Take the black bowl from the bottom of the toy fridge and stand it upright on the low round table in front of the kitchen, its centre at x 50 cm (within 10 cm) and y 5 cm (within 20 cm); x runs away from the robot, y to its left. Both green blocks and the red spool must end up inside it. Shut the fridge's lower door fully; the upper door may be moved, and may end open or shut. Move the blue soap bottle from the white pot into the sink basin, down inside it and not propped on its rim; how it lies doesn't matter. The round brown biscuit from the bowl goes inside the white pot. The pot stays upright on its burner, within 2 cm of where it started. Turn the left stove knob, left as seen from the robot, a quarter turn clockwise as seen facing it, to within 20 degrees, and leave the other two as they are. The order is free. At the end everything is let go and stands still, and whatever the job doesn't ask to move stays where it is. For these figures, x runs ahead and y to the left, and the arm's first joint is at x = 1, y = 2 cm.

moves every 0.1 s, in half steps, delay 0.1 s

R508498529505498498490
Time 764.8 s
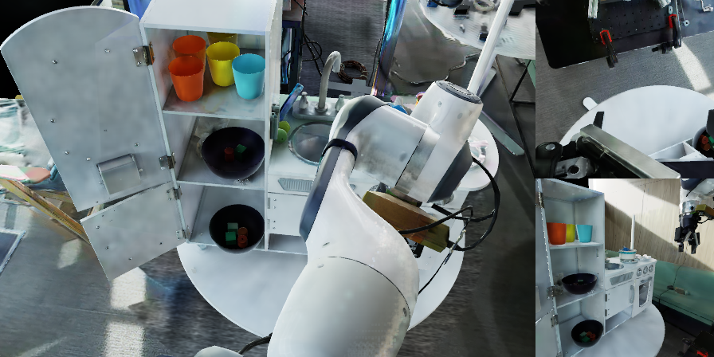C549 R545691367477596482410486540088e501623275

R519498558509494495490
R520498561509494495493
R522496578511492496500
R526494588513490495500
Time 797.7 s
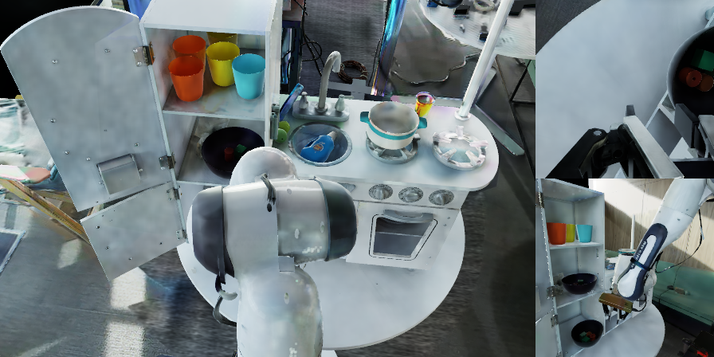C549 R489777428493598516463483591040e501630342

R482544547506502501500
R485536548
R485528544
R488524539
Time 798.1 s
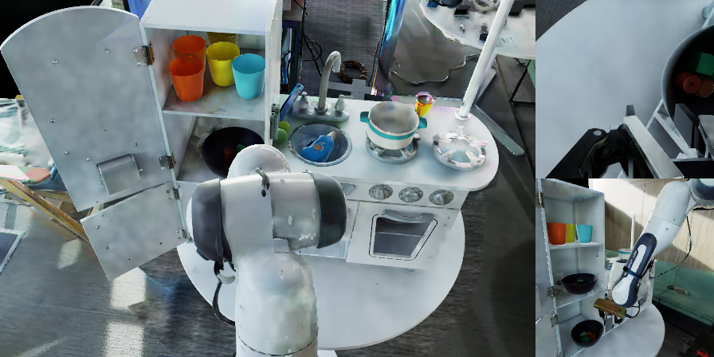C549 R487784433493598517465482592040e499635349

R489520532504500500500
R489516528
R488516525
R489514523
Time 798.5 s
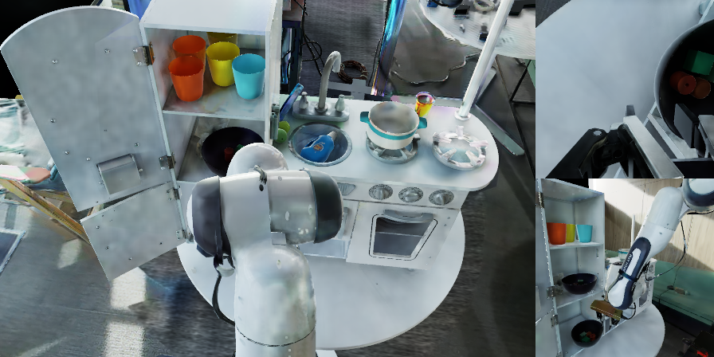C549 R486787437493598517466482592040e499638353

R489514523
R490510520
R491506514
R493504510
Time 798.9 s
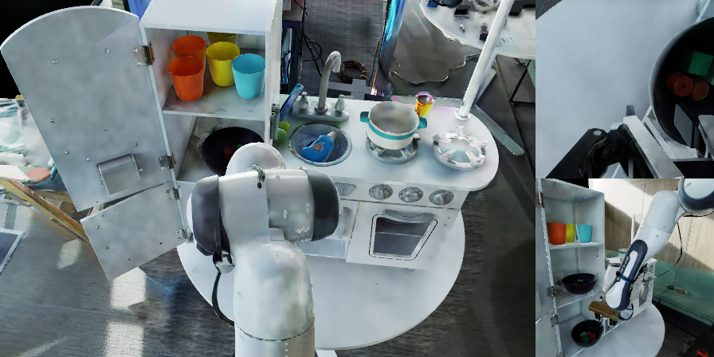C549 R486788439493598517466482592040e498640355

R492502507
R493500505
R493500505
R494500504
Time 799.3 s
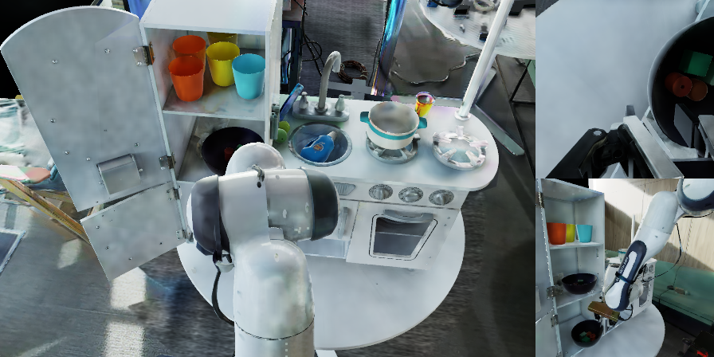C549 R486789439493598517466482592040e498640356

R496500503
hold
hold
hold
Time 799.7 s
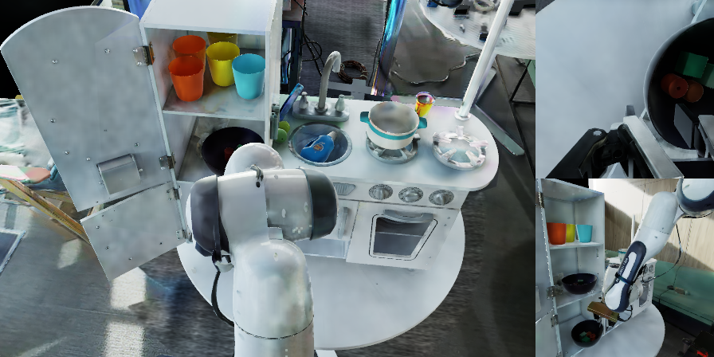C549 R485789440493598518466480592040e498640356

hold
R499522506
R497544514
R498564519
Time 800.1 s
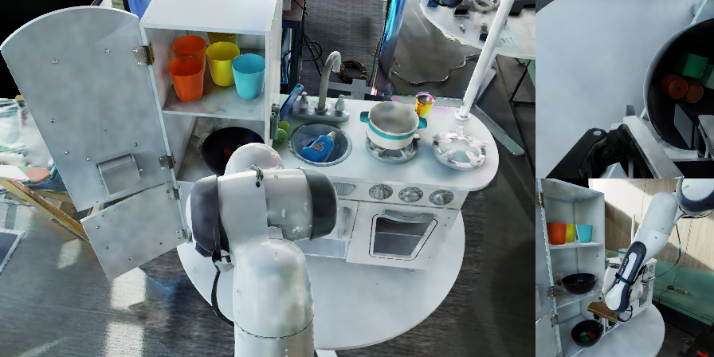C549 R485790440493598519465480592040e498641357

R495574524
R496558522
R496552522
R495544520
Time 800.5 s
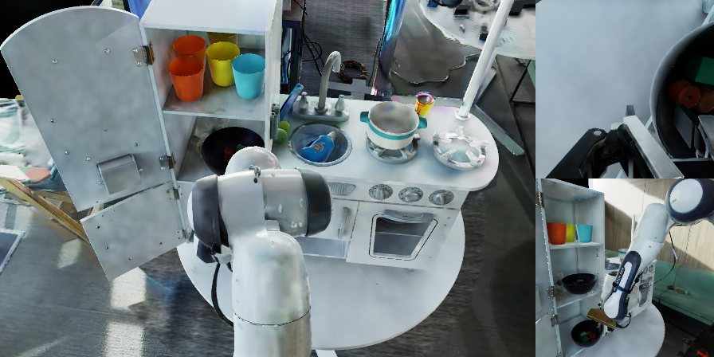C549 R485798441493598518465481592040e497647362

R495540520
R495530515
R496524513
R495520511
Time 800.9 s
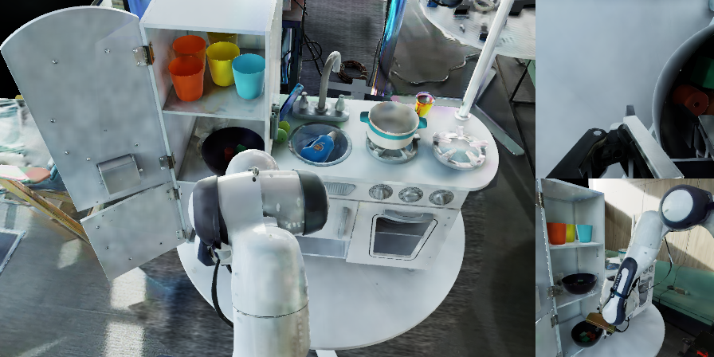C549 R484804443493598518465480592040e496651366

R496512509501502503461
R497508507501502503461
R495504506501502503464
R496502505499500502473
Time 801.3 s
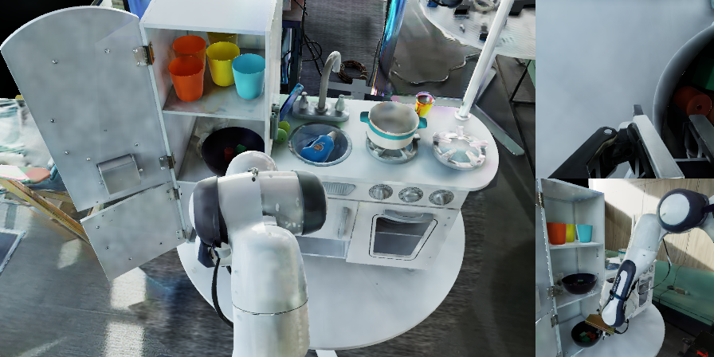C549 R484806444493598519466480592022e496653367

R496502505499500502483
R496502505499500502492
R496500505499500502494
R496500503499500502494
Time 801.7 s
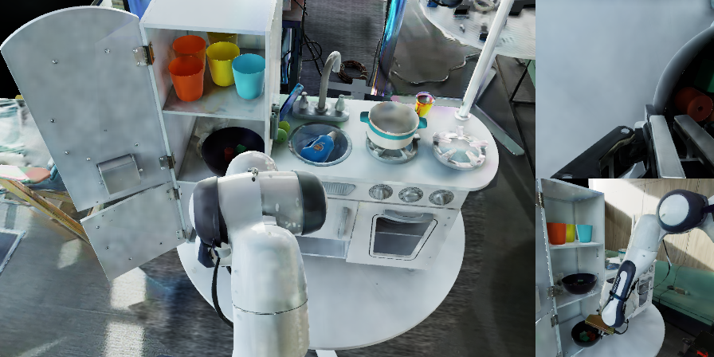C549 R484806444493598519466480592006e496654367

R497500501499500502495
hold
hold
hold
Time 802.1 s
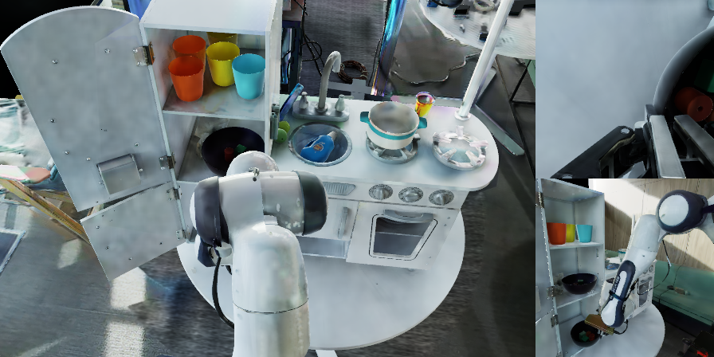C549 R484806445493598519466479592006e496654368

hold
R498486495
R495474491
R495474491
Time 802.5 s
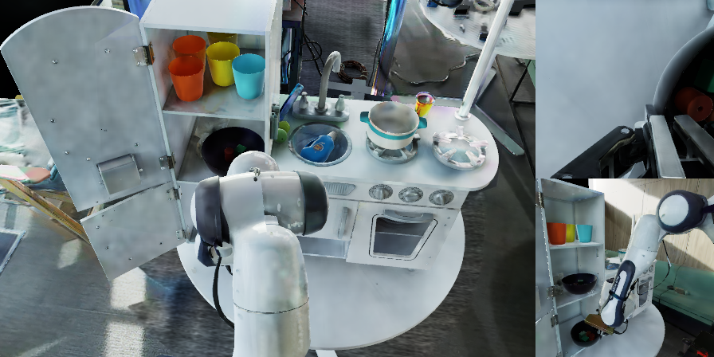C549 R484806445492598519466479592006e497654368

R496474489
R498476490
R501480489
R502482487
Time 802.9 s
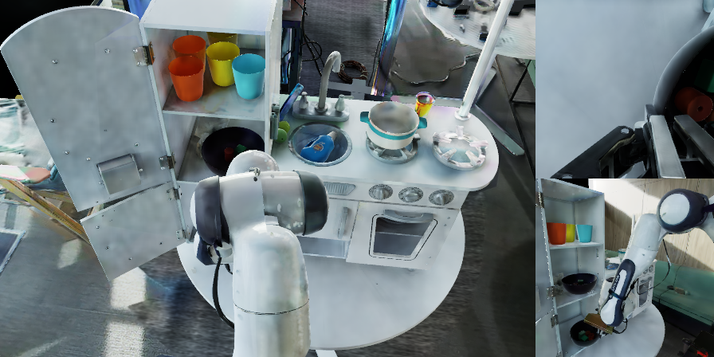C549 R483805445492598519466479592006e497653367

R502482487
R502484487
R501486489
R502492492
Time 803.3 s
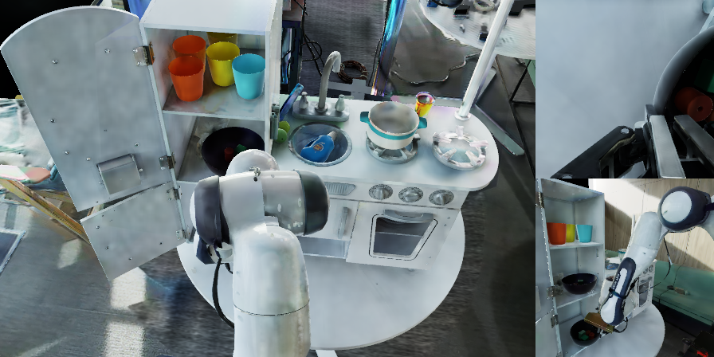C549 R483803444492598519466480592006e497652366

R503496495
hold
R504504502
R505504504
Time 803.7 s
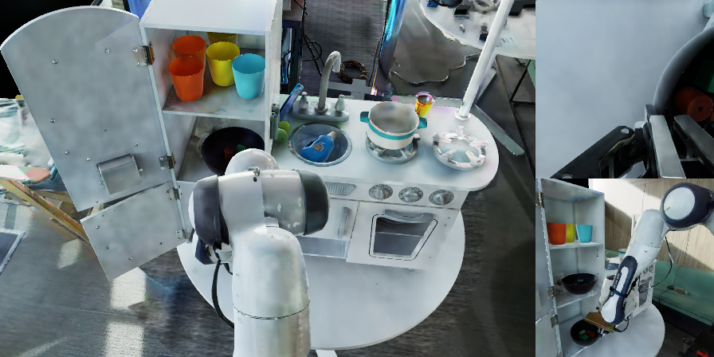C549 R483802443492598518466480592006e496650365

R502504505
R502504505
R500504504
R500504504
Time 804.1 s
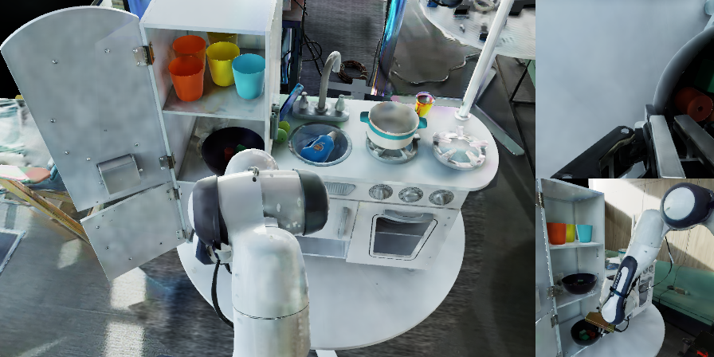C549 R483802443493598518466480592006e496650365

R498504504
R498504504
R497504483
R494504462
R490504433498502499495
R487498412
R488492419
R489484412501502498495
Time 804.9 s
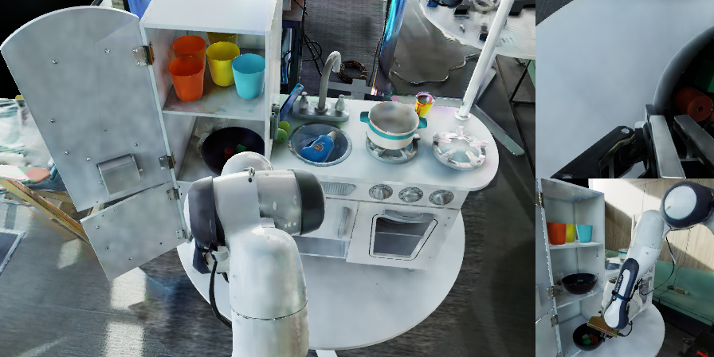C549 R482805435493598516465482592006e494650364

R491480409
R492480412500504500495
R490480406
R492480403500504500495
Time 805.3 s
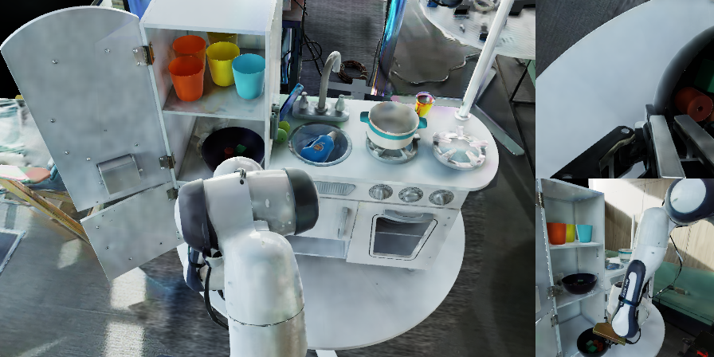C549 R480805423494599515464484592006e492647361

R492480412
R508484410500506500495
R525488412500508500495
R533492423500508500495
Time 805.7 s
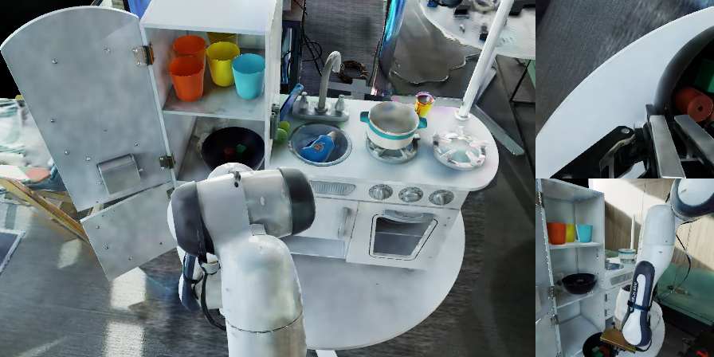C549 R480805410495599513464486592006e491644358

R553496441502510501495
R571500463504510502495
R586504477503510504495
R566502488503506504495
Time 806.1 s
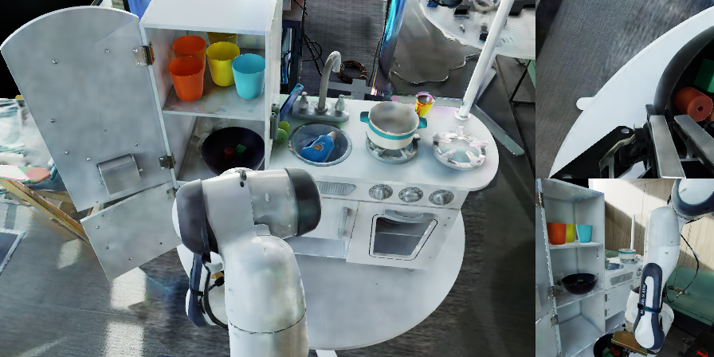C549 R488807401497599512468488594006e493643358

R566506492503504504495
R563512493505504504495
R571518492505504504495
R554516493505502504495
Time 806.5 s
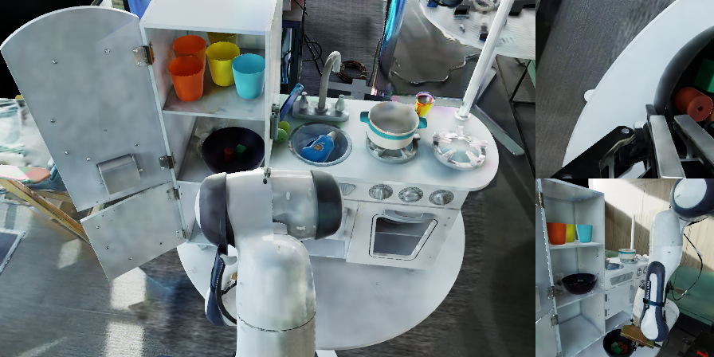C549 R501808400498599511472489595006e501644360

R558518495505502504495
R559520497505502504495
R563520499505502504495
R564526502505502504495
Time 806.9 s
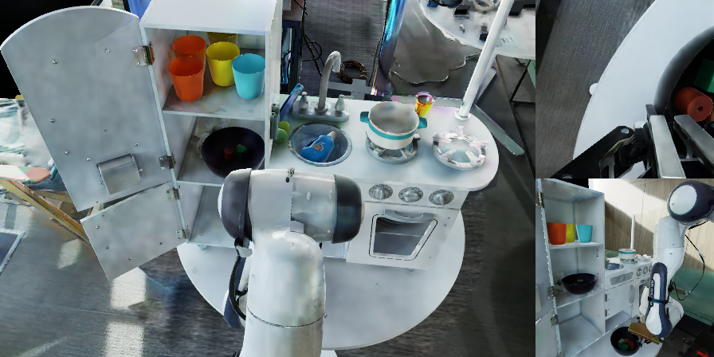C549 R512811397499599511475489596006e509646362

R556530505505502504495
R543532508505502504495
R522524509505500504495
R506528512505498504495
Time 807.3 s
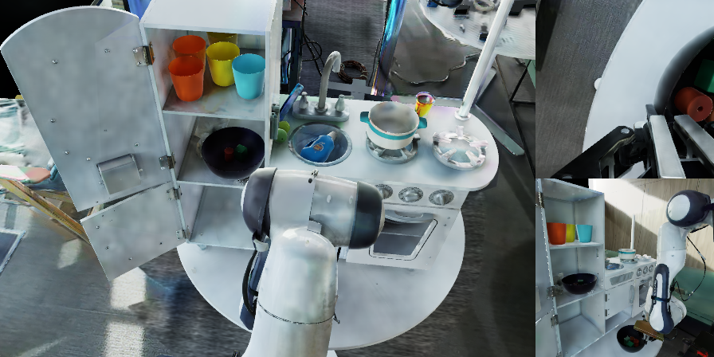C549 R522814396499599510478490597006e517649363

R496528513506498505495
R491528514507498503495
R489528513507498503495
R490524511505498504495
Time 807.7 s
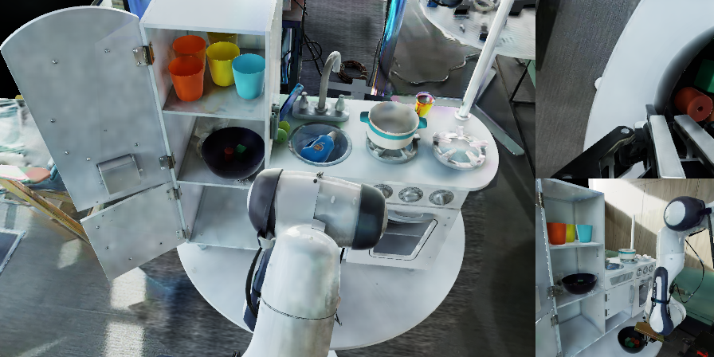C549 R523817396499599510478490597006e519652365

R490522511505498504495
R491522514505498504495
R491522514507498503495
R490518511507498503495
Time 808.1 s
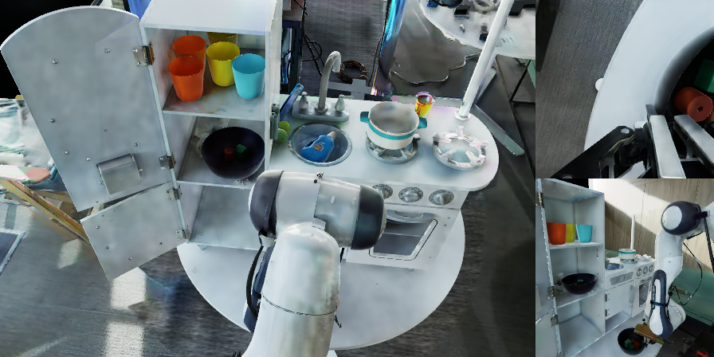C549 R523820396499599510478490597006e519655367

R490514511507498503540
R491508509505498504540
R490504511505498504540
R491502509505498504532
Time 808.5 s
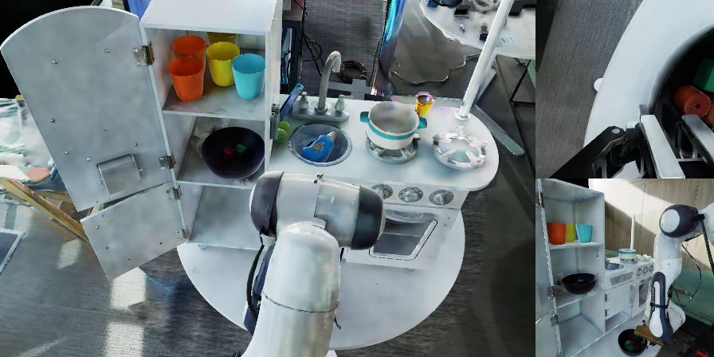C549 R523822397499599511478489597021e519657369

R490502506505498504523
R491504505503498504514
R492504503503500504506
R493504501
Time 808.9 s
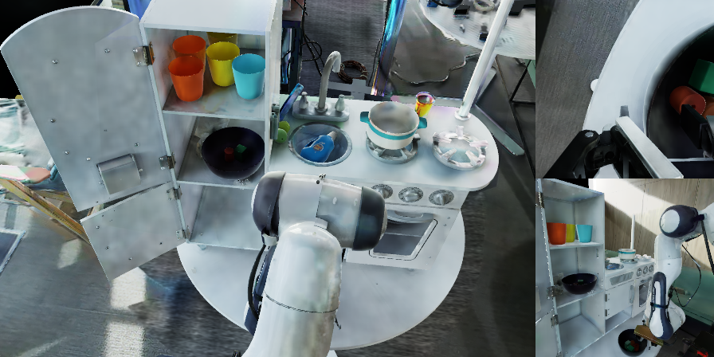C549 R523822397498599512477488597049e520658369

R495502502
hold
hold
hold
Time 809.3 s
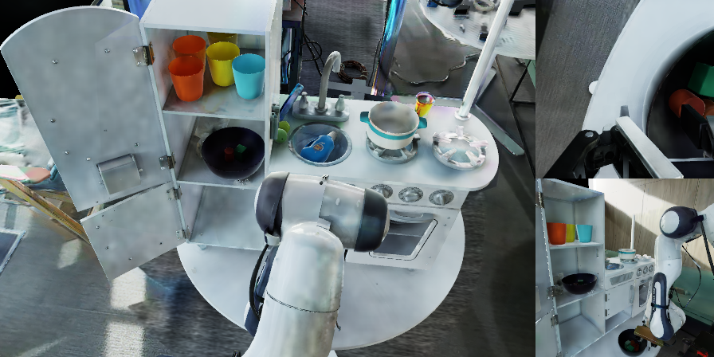C549 R522823398497599513477487596049e521658369

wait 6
R500470496
R502440492
R503408493498498499500
R504384491
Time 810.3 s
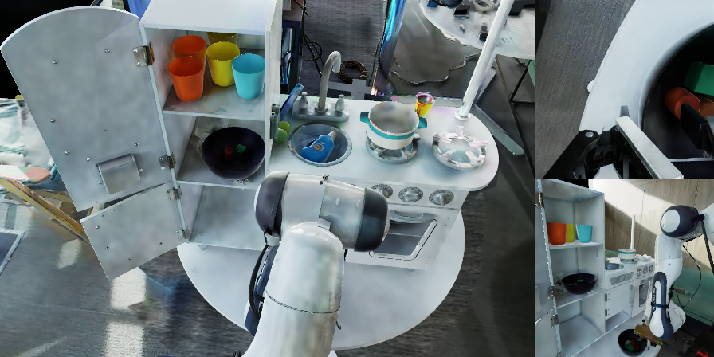C549 R522820398497599514478486596049e521656367

R506402514490490497500
R509426540486484497500
R509456537487484498500
R509482551488482497500
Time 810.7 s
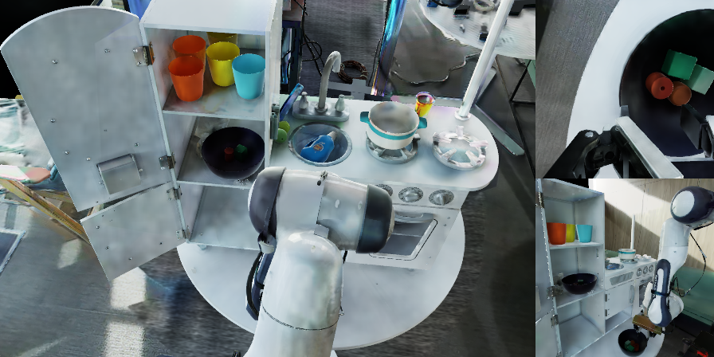C549 R523809403497599511475488596049e519646360

R508500553488480497500
R506510556487480496500
R506510543488484497500
R509514537490486497500
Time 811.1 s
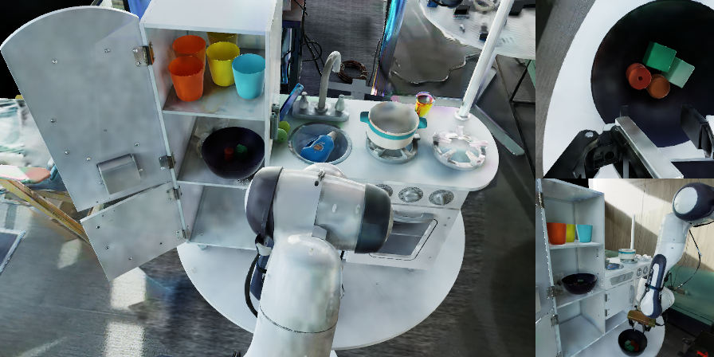C549 R524807411498600507469492595049e518645359

R512516530490486497500
R511516528490486497500
R512514526491488496500
R509512522493488497500
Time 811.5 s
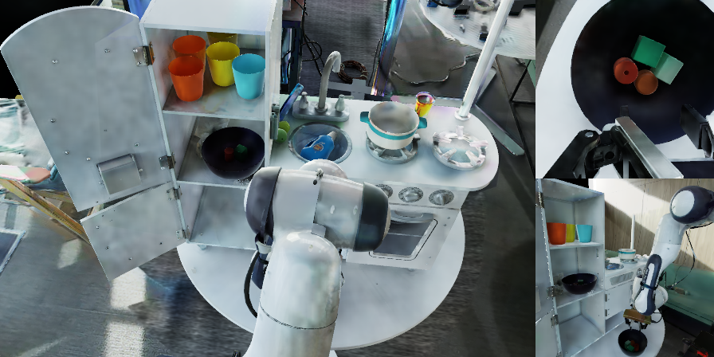C549 R525808416498600505465495593049e518646361

R508512520493490497500
R508510515493490497500
R510510516491490496500
R509508513493490497500
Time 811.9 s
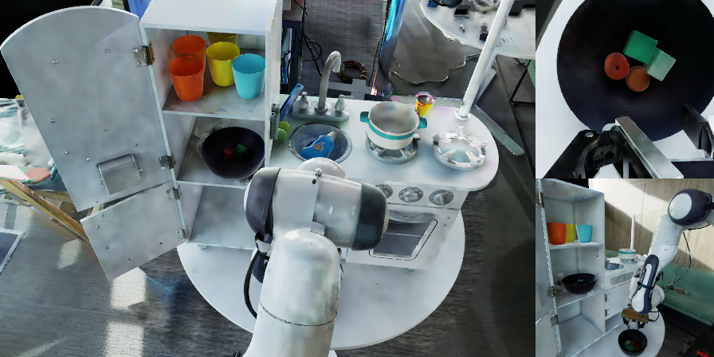C549 R525809419498600504463496593049e518648362

R509508509493492497500
R508506502495492497500
R508506497495492497500
R507504495495494497500
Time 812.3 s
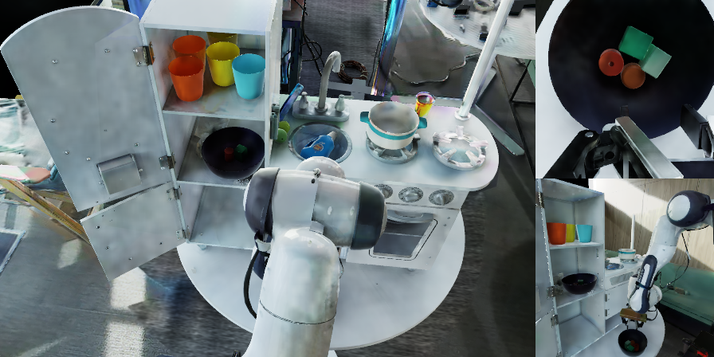C549 R525810421499600503462497592049e517649363

R507504495495494497500
R506504496495494497500
hold
hold
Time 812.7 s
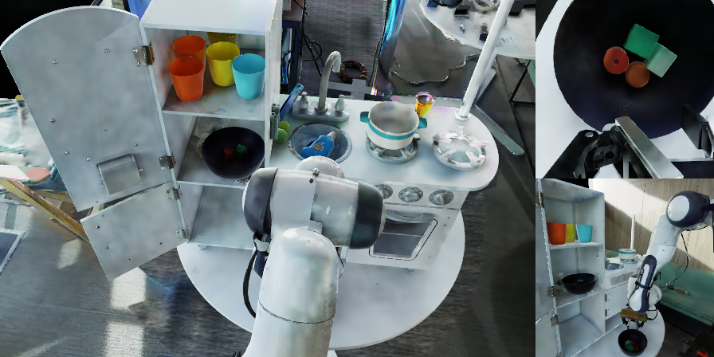C549 R526810421500600501459499591049e517649363

hold
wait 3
R502522501502508501500
R503546499502514501500
R504568500502518501500
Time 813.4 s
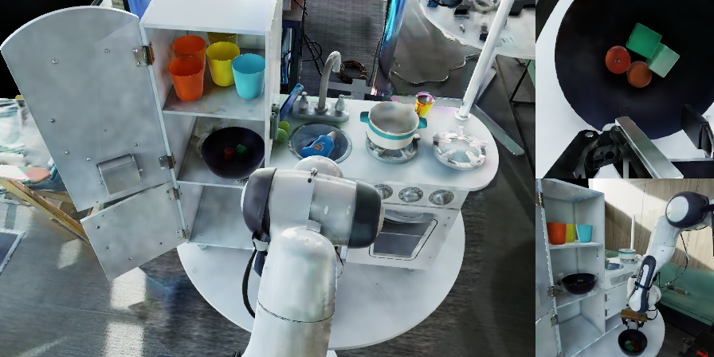C549 R526811420500600499459501591049e516650364

R503582504502522501500
R501580507504520500500
R498572513504516500500
R497562514506512501500
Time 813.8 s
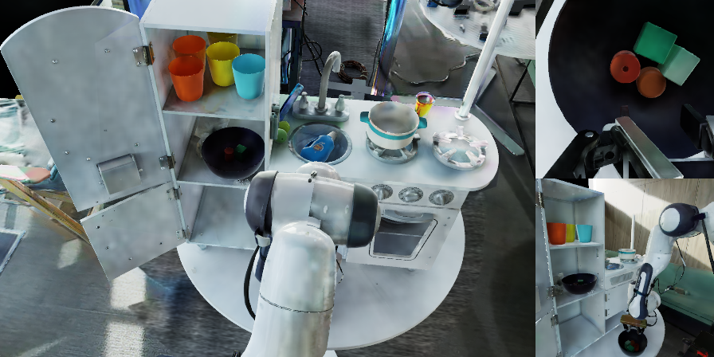C549 R527821418500600498464502593049e517657369

R497556514506510501500
R498544513506510501500
R497532510506508501500
R497518507506508501500
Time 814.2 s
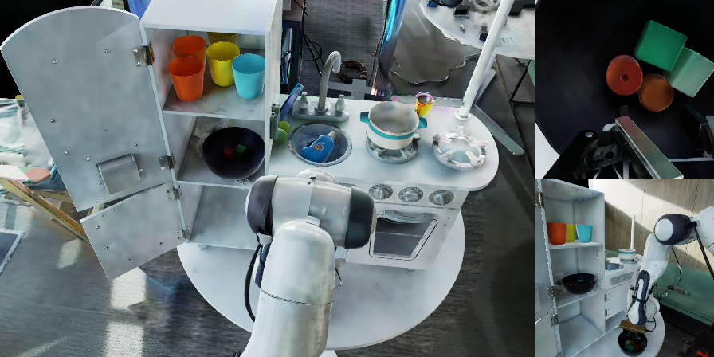C549 R527829419500600498465502594049e517664373

R496508505506508501500
R495502502506508501500
R494500499506508501500
R488500497506508501500
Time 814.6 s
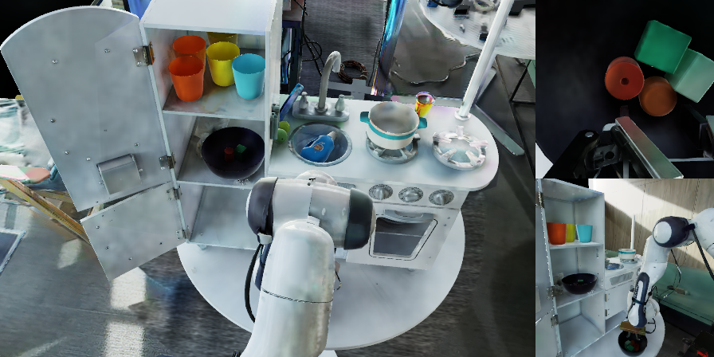C549 R527831419500600498465502594049e518666374

R483500494504508500500
R479500492504508500500
R477498493504508500500
R483498494504508500500
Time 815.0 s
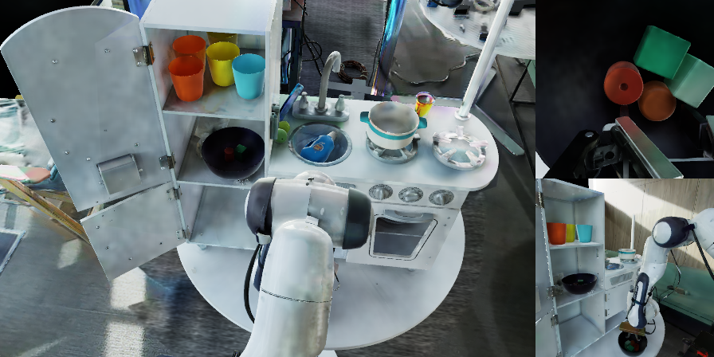C549 R526831419500600498465502594049e517666374

R487496494504508500500
R494496495506508501500
R495496496506508501500
R495496496506508501460
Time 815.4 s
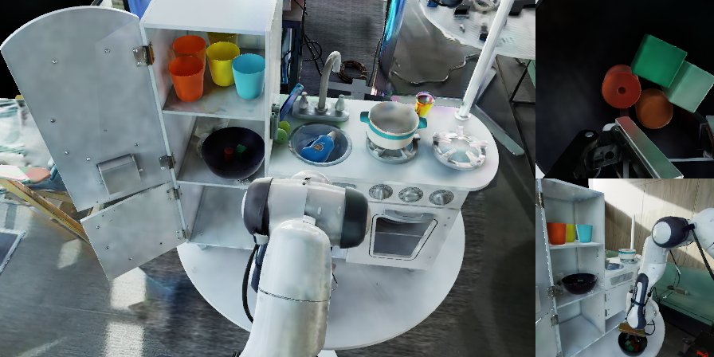C549 R524831418500600498465502594049e516666374

R495496496504508500460
R494496495504508500460
R495496496502506501464
R495496497502502501470
